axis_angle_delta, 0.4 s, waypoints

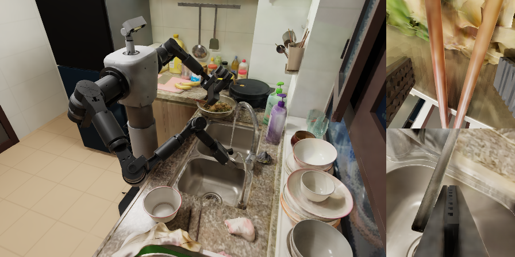R 639 -218 52, 72 4 -69, 33 -90 29, 0. L 320 346 58, -57 15 -81, 29 -88 -37, 62. Camera 746 -1068 842, -28 78 -56, 94 34 0

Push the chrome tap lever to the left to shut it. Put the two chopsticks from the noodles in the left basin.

right position: -0.1 0.3 0.0; rotation: 0.38 -0.27 0.89 0.3
left position: 0.0 0.0 0.0; rotation: 0.11 -0.76 -0.64 0.6; gripper: 0.1
